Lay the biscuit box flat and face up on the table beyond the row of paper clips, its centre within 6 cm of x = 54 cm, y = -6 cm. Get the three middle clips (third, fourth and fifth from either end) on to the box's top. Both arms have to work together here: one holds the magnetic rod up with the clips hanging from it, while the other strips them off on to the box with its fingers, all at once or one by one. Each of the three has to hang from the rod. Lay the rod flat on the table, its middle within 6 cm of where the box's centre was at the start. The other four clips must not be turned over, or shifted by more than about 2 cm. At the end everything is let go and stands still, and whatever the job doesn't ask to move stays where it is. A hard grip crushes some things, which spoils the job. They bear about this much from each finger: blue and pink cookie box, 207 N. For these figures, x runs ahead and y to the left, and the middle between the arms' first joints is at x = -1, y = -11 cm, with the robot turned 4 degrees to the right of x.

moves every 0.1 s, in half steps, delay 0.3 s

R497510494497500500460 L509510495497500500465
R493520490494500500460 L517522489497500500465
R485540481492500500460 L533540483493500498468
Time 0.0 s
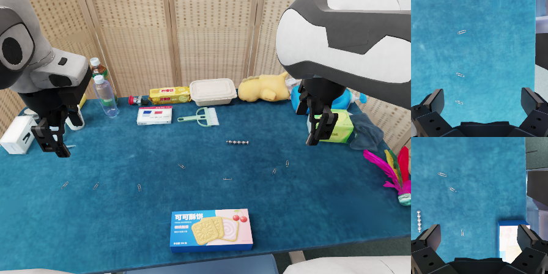C548 R555605350500600501499501400085e556522230 L427607345499600499502499400085e432522228

R480550478489500500460 L542550480492500500477
R482550478489498500466 L540550479492500500487
R484550480489498500476 L540548482492500500500
R482552478489500500485 L542550477492498500500
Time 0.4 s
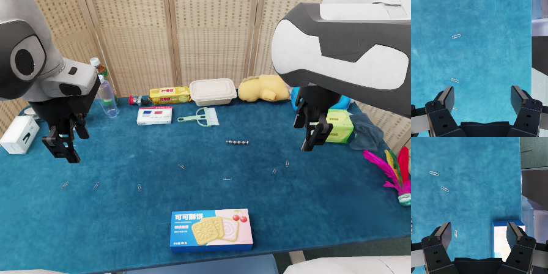C548 R554610347500600496499496400057e556522231 L431612343500600495502495400059e432522228

R478558474489500500495 L545554477492498500500
R486536485 L530534488
R488534487493500501500 L526532487494500500500
R484542480489500500500 L533538483492500500500
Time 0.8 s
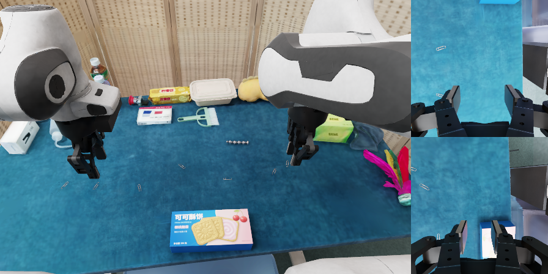C548 R550623341501599486500486401028e556520236 L441624337500599488502488401051e432520232

R478562471486498500500 L549558473489500500500
R485538487494500500500 L532538487
R488532487494500500500 L526532487494500500500
R487540480489500500500 L533538483493500498500
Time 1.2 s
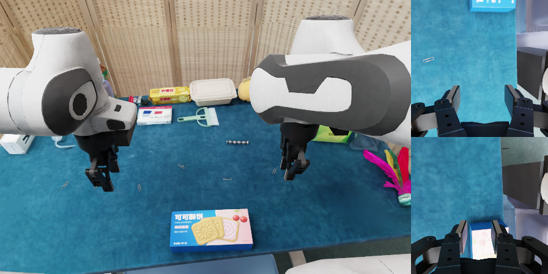C548 R547632336501598479501479402028e556518240 L448632333500598483502483402051e432518236

R478562471484498501500 L548558475489500500500
R485540487493500501500 L530538488
R488532487494500500500 L526530487494498500500
R485538478492500500500 L535536481493498498500
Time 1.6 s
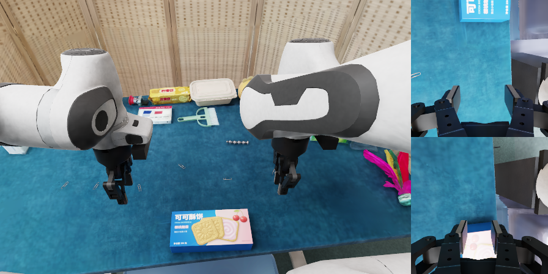C548 R544641332501596472501472404028e556516246 L454641329500597478502478403051e432516243

R478560468486498500500 L546556473490500498500
R485542487492500500500 L532540487
R488526493494500500500 L522526491496500498500
R489520491494500500500 L522520488494500500500
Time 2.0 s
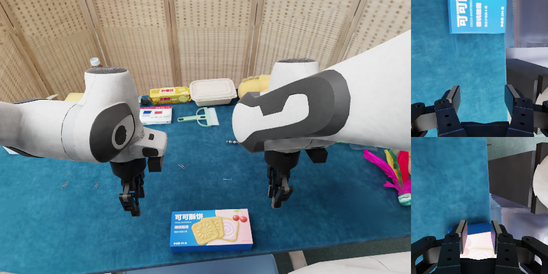C548 R541649327501594466502466406028e555515254 L461649325500596472502472404051e433515251

R488532484492500500500 L529532484493500501500
R490530490 L524528491
R492520494497500500500 L519518494497498500500
R492512491497498500500 L513512493
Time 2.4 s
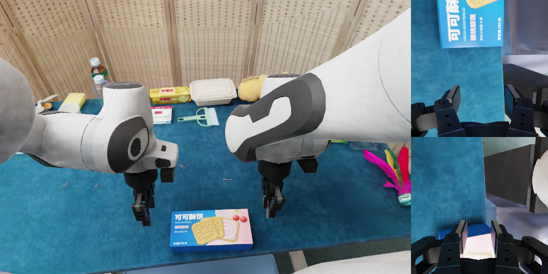C548 R539655324502592461502461408028e554514262 L465655323500595469502469405051e435514259

R495510494 L510510496
R496510498 L509510497499500499500
R496510498499502501500 L510508496
R495512494496500501500 L511512495497500500500
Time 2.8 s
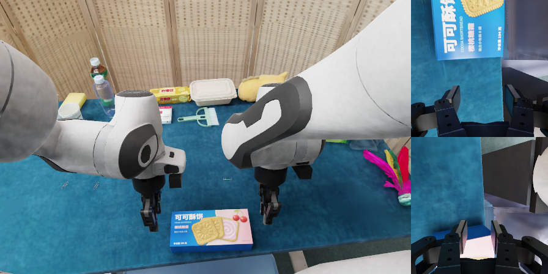C548 R538658323502591459502459409028e553514267 L468658322500595468503468405051e436514264

R495512494 L511512495
R494510497 L510512496497500500500
R496506501 L507506499
R497504500 L504502499
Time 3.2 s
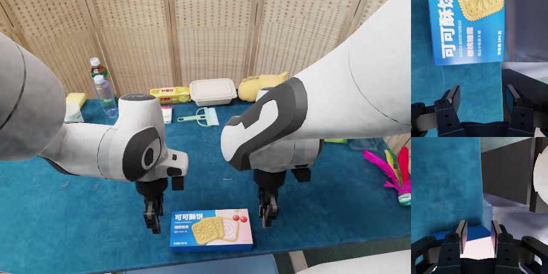C548 R538660322502591458503458409028e553514269 L469660321500594466502466406051e437514266

hold
hold
hold
R497512500 L501512499
